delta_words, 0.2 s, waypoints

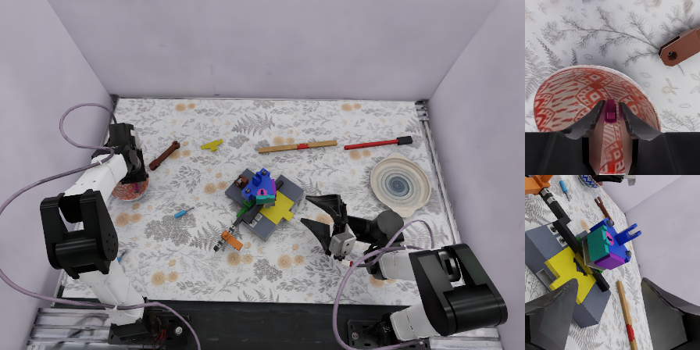R 113 759 284, -98 -1 21, 13 -81 58, 65. L -399 866 432, -30 88 37, 94 20 28, 15. Camera 909, 0 89 46, 100 0 0

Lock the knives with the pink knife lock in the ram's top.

R tipnear 1 close 1 L left 1 down 4 near 4 tipnear 1 open 1
